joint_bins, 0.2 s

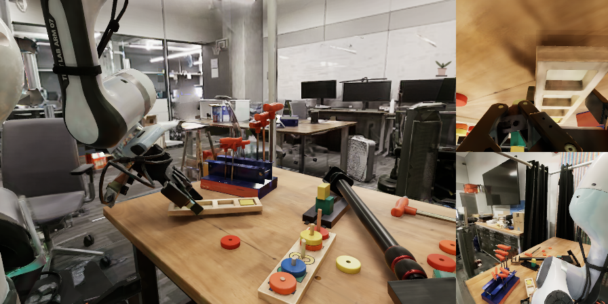R joints 26 10 15 -148 -83 137 148, 402 205 24, 55 -36 -75, 56 83 1, 54. Camera 65 -308 277, 63 75 -21, 76 -65 -2

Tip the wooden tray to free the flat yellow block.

115 115 124 130 177 142 91 44
